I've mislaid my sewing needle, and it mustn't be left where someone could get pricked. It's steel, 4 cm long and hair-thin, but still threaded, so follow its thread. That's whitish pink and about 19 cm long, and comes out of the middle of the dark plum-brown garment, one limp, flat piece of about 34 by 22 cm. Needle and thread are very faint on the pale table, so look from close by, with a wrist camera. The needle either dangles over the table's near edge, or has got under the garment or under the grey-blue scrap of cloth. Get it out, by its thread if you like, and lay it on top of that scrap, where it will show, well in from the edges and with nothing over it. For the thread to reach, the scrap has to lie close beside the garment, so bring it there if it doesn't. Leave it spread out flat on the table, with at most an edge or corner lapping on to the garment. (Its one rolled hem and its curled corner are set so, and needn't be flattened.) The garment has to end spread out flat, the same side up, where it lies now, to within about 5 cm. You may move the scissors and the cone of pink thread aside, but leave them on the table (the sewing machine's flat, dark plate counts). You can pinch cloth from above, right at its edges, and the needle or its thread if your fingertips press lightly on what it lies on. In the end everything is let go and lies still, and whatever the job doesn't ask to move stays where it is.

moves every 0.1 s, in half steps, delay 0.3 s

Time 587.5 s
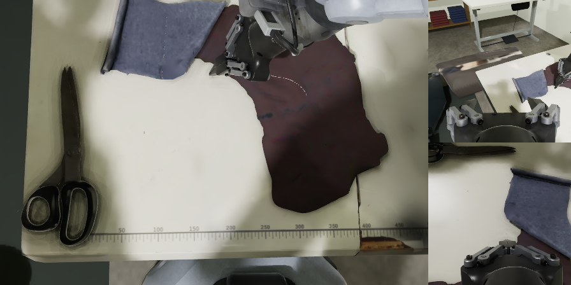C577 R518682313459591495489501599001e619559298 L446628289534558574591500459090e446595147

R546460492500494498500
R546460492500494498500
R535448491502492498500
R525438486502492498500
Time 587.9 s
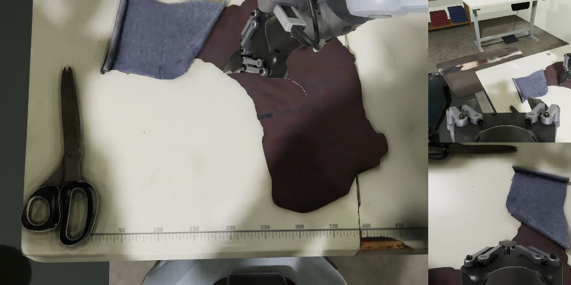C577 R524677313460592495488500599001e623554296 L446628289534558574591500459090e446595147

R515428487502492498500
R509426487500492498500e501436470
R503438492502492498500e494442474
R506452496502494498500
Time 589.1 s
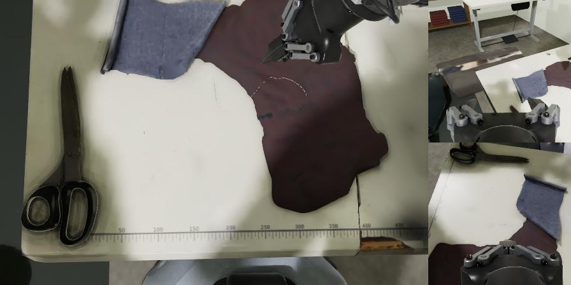C577 R532655309464593492478500598000e629536287 L446628289534558574591500459090e446595147

hold
hold
hold
hold
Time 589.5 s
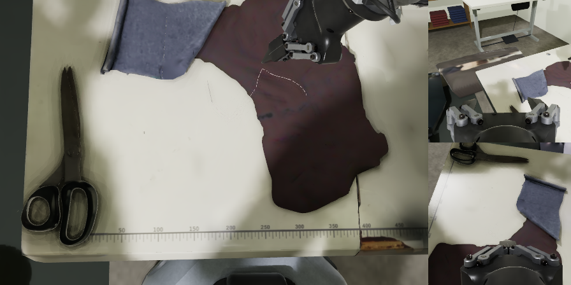C577 R532655309464593492478500598000e629536287 L446628289534558574591500459090e446595147

hold
hold
hold
hold
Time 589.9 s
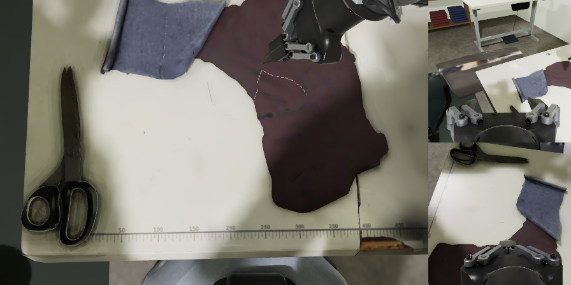C577 R532655309464593492478500598000e629536287 L446628289534558574591500459090e446595147

hold
hold
hold
hold
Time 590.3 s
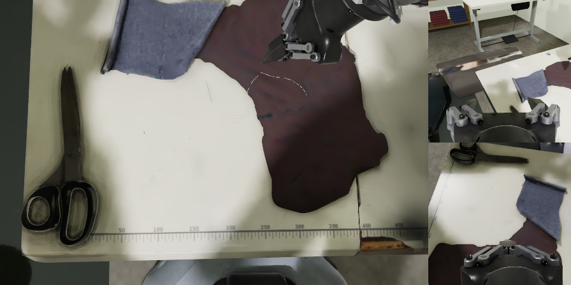C577 R532655309464593492478500598000e629536287 L446628289534558574591500459090e446595147

hold
hold
hold
hold
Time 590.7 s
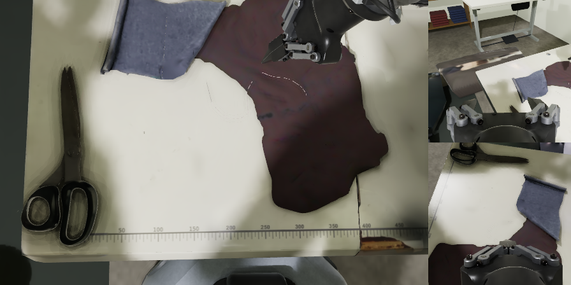C577 R532655309464593492478500598000e629536287 L446628289534558574591500459090e446595147

hold
hold
hold
hold
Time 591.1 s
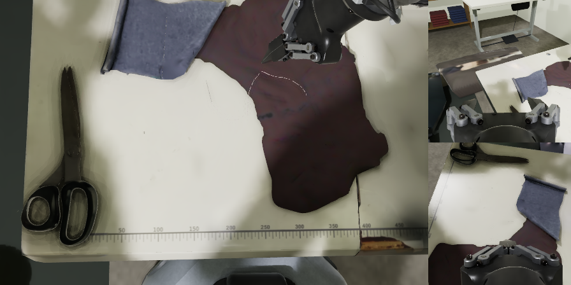C577 R532655309464593492478500598000e629536287 L446628289534558574591500459090e446595147

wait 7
R496504500500508500514
R494508500500516500505
R488520495500530500505
R483528493500544500500e486500505
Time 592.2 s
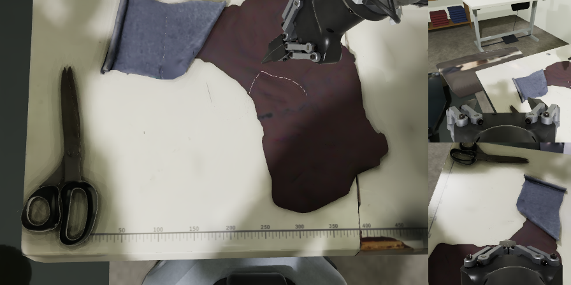C577 R532655309464593493480500598001e629536287 L446628289534558574591500459090e446595147

R481532486498550500505e474496506
R485534491500552498505
R487536491500552498506
R481536484498552498505e461516517
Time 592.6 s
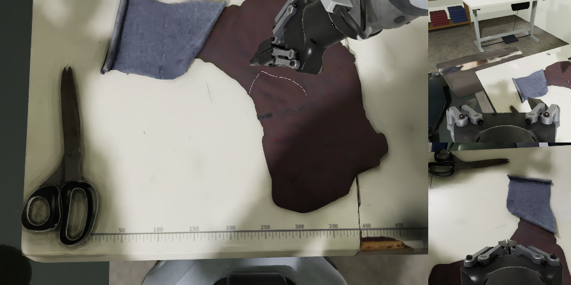C577 R528659309462593504511500599004e627538288 L446628289534558574591500459090e446595147

R479534486498552500506e453520520
R479534490500552500500
R481536490500552500506
R477534488500552500500e467576533
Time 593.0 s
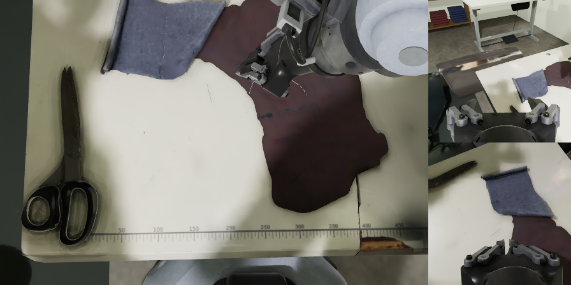C577 R525665309467593517545500589010e622541291 L446628289534558574591500459090e446595147

R479534490500550500505e475592534
R477534486496550502500
R479534492498546500500
R482534496500544500500e467590519
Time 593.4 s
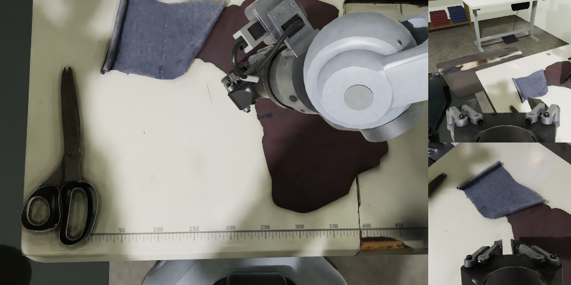C577 R522672308477593530579499561016e613552296 L446628289534558574591500459090e446595147

R488528497500532500500e487594515
R487524491496522502500
R492510499498512502500
R496504498e500520502
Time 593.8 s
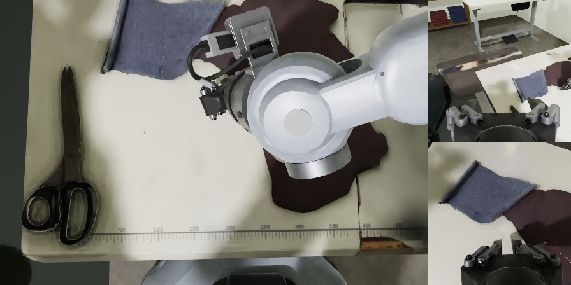C577 R520677307487593535593499537018e607564300 L446628289534558574591500459090e446595147

Re504516502
hold
hold
hold
